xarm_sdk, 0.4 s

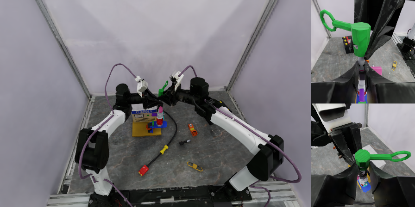R 387 19 364, 51 85 -12, 86 -51 0, 24. L 389 26 320, -1 -100 7, -100 1 0, 12. Camera -123 67 893, 65 -2 -76, -5 -100 -2
right.set_servo_cartesian([386.8, 18.7, 364.0, -179.6, -83.2, 58.8])
right.set_gripper_position(234)
left.set_servo_cartesian([388.9, 26.4, 320.1, 2.0, -86.1, 87.2])
left.set_gripper_position(122)

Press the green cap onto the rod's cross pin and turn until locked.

right.set_servo_cartesian([387.1, 18.5, 357.9, -176.0, -82.1, 50.0])
right.set_gripper_position(0)
left.set_servo_cartesian([387.1, 24.7, 320.7, 1.8, -86.1, 87.0])
left.set_gripper_position(0)
